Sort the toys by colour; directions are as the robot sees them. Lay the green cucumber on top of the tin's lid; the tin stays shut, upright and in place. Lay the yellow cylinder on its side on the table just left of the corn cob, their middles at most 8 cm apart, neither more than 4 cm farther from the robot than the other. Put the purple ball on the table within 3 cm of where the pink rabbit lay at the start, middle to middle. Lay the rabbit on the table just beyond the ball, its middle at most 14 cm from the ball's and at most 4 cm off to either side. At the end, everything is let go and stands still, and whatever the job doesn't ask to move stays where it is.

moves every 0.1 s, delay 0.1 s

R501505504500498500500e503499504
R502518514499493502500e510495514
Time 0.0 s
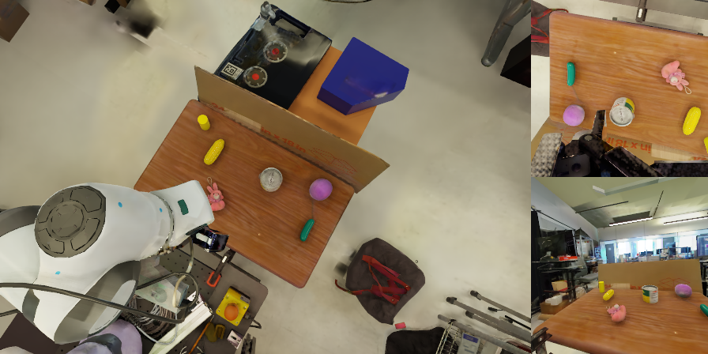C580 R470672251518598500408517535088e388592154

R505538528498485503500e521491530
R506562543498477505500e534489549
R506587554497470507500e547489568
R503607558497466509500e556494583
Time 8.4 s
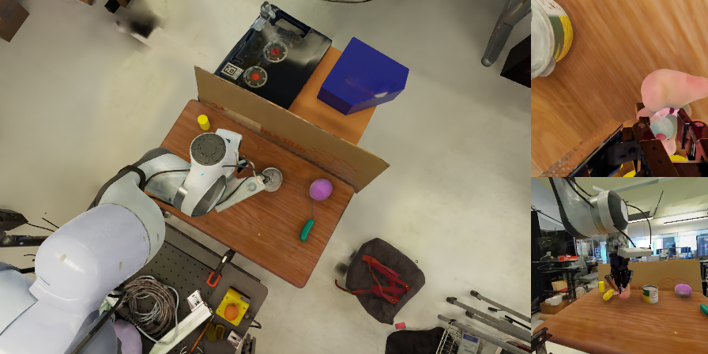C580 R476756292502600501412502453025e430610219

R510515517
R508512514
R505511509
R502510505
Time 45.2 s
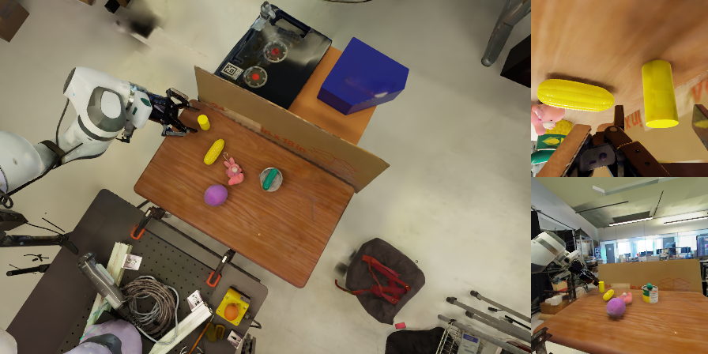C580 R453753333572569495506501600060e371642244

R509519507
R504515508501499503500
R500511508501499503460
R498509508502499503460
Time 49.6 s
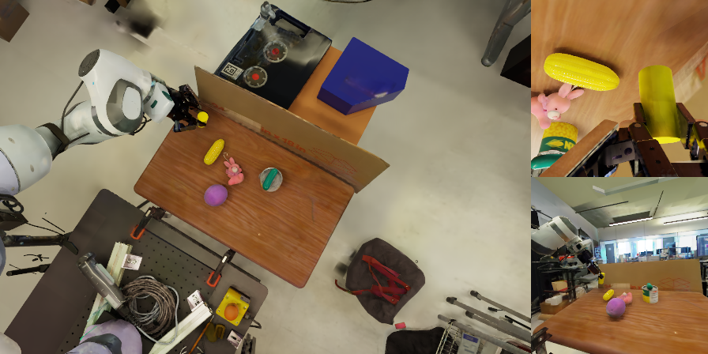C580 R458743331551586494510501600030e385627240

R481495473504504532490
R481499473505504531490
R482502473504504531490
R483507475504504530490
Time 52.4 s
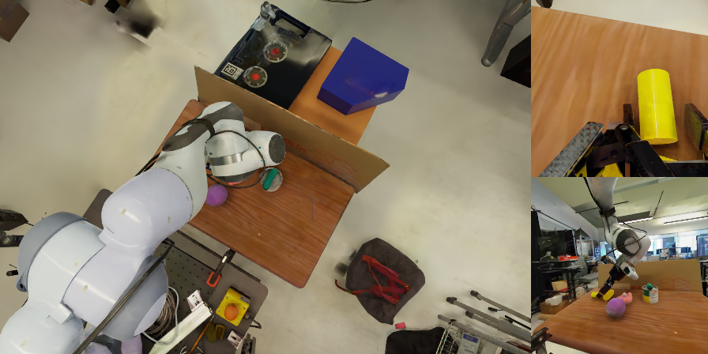C580 R451762316434573521529499596050e439632234

R495504500499502503500
R495504500499501503500
R497503500
R499502500
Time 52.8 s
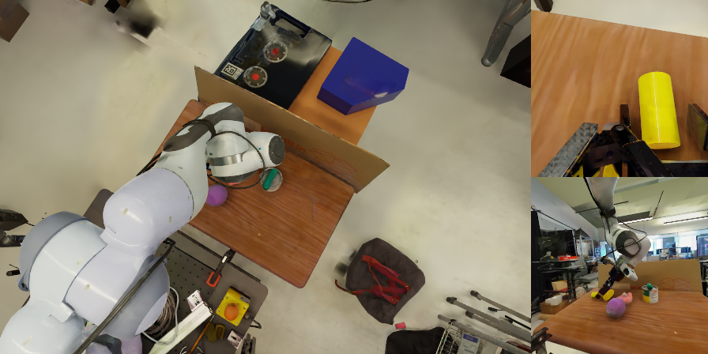C580 R450763316433571521530499595052e439633234

hold
hold
hold
hold
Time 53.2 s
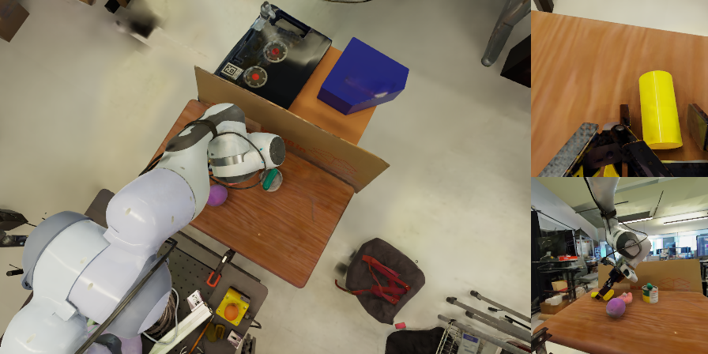C580 R450763317433571522530500595052e440633235

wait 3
R502490499
R505480498
R510463496
R515448493
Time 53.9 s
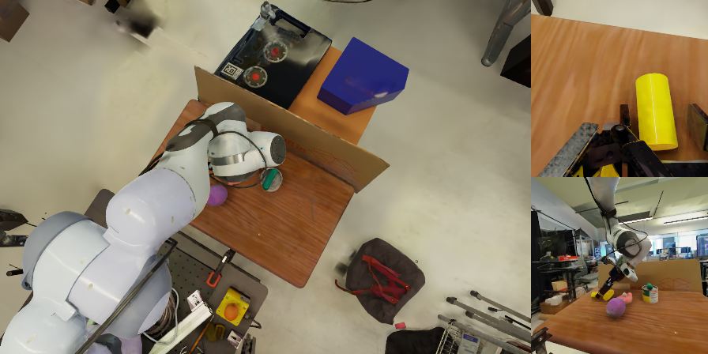C580 R450761317432570522531500595052e440632234

R518437490499500499536
R520433486498499498536
R517439484498499498533
R514447484498499497524
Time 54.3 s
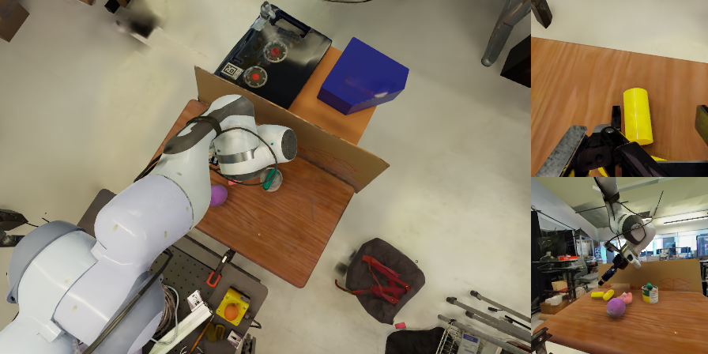C580 R456745318432569524532499595069e440626230

R507467485498499498515
R502484485497498498505
R498496486497498498500
R497502486497498498500
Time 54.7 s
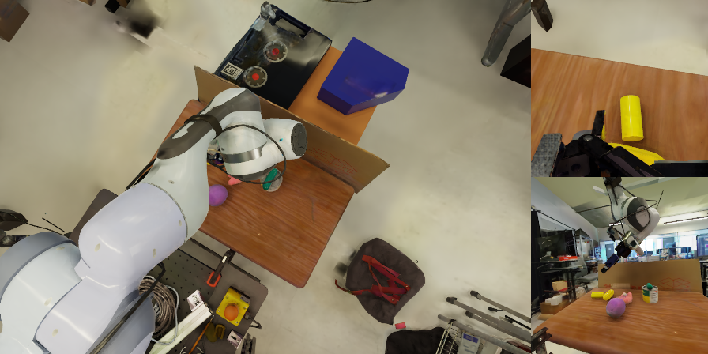C580 R459733317432569524532498595089e439621226

R497502487497499498500
R498501488498499498500
R499499491
R499498494
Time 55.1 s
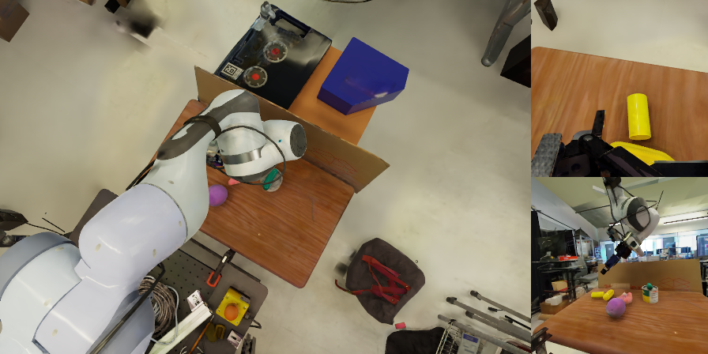C580 R458735315432569522531500595089e438620226

R500497497
hold
hold
R501502501
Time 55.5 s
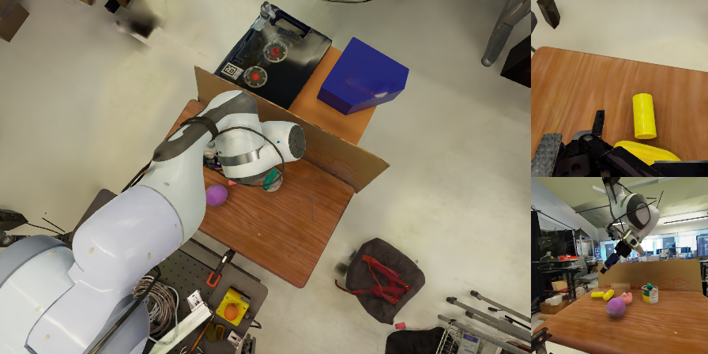C580 R458733314432570521530500595089e437619225

R502504502
R502504502
R502503502
R501502502
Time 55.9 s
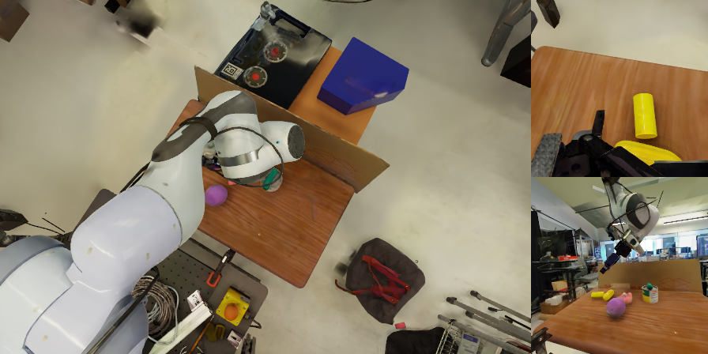C580 R458733314432571521531500595089e437619225

R501502502
R500502502
R500502502
R500501501
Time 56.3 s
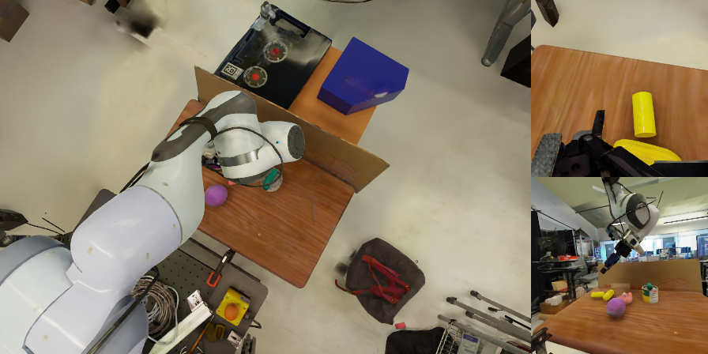C580 R458734314433571522531500595089e437619225

hold
hold
hold
hold
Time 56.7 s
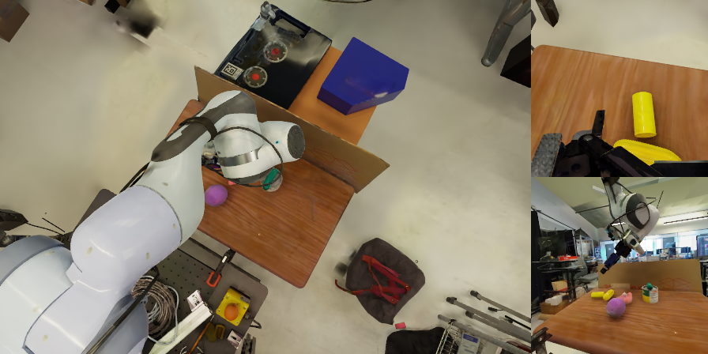C580 R458734314433571522531500595089e437619225

hold
hold
hold
R501500502
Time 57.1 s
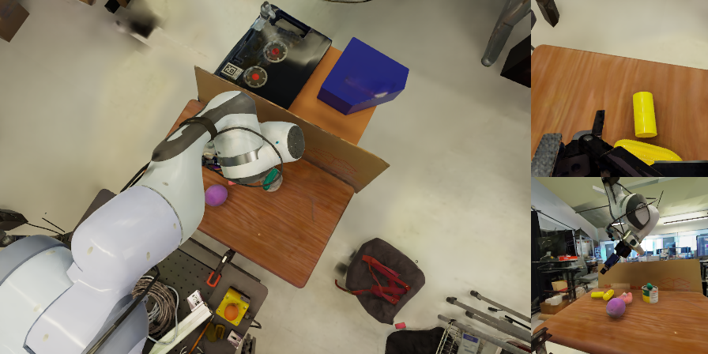C580 R458734314433571521531500595089e437619225

hold
hold
hold
hold
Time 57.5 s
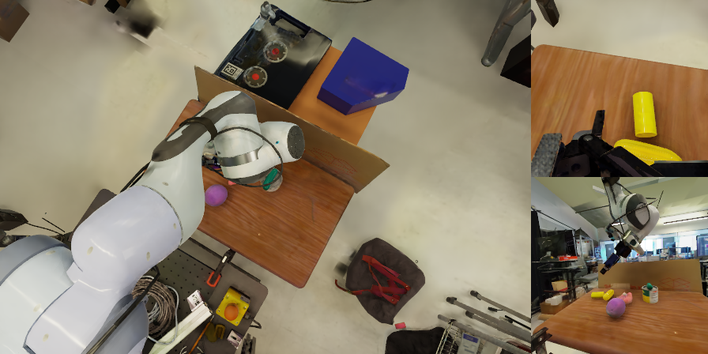C580 R458734314433571521531500595089e437619225

done
